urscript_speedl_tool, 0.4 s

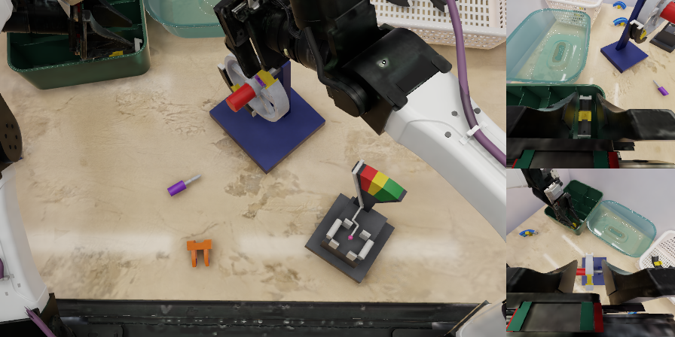R -14 564 388, -59 47 66, 74 -1 67, 54. L -223 750 511, 95 28 14, 15 -2 -99, 40. Camera 848, -1 94 33, 100 1 0

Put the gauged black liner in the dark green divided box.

speedl(in_tool([0.000, 0.000, 0.000, 0.00, 0.00, 0.00]), a=5) # right
rq_move(94) # right
speedl(in_tool([-0.001, -0.003, 0.000, 0.00, 0.00, 0.01]), a=5) # left
rq_move(121) # left
